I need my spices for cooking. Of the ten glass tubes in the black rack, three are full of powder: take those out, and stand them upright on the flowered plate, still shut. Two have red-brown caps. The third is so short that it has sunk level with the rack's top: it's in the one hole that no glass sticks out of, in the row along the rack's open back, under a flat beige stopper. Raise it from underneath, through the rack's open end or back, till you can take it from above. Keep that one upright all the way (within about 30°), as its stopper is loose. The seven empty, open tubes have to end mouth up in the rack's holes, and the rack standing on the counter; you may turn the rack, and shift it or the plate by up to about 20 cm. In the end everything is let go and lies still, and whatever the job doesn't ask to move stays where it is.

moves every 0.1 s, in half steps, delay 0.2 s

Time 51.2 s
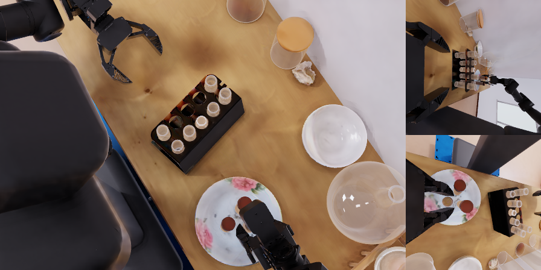C577 R527790264473588539582500557036e521686174 L474786349569528433430500428094e375727347

hold
hold
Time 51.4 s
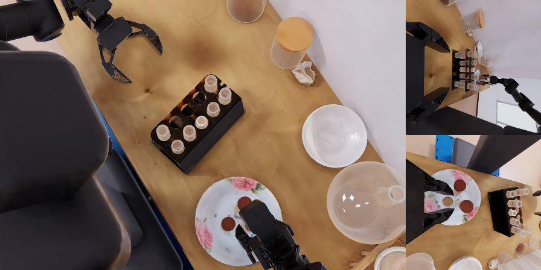C577 R527790264473588539582500557039e521686174 L474786349569528433430500428094e375727347

hold
R506480491
R511462484
R519440475
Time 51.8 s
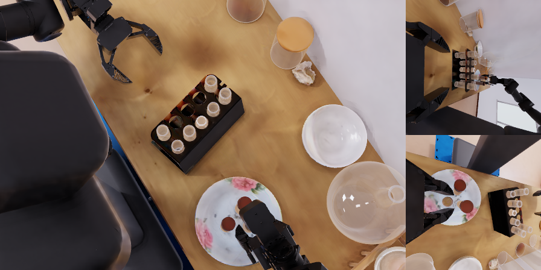C577 R527789264473588539582500557039e521686173 L474786349569528433430500428094e375727347

R522428472
R527420469500500498540
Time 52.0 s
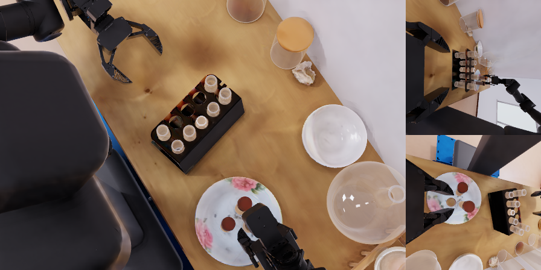C577 R528785261473588538582501557039e520682171 L474786349569528433430500428094e375727347

R527418469500500498540
R522430474500500498540
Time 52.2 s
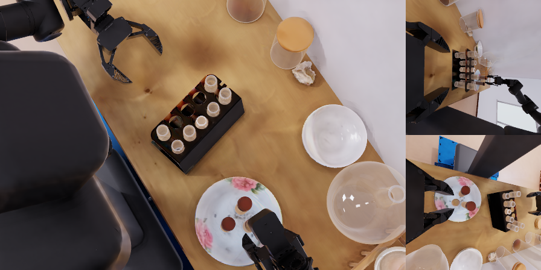C577 R530778258473588538582501557043e519677168 L474786349569528433430500428094e375727347

R519444479500500498529
R508468491502500500518
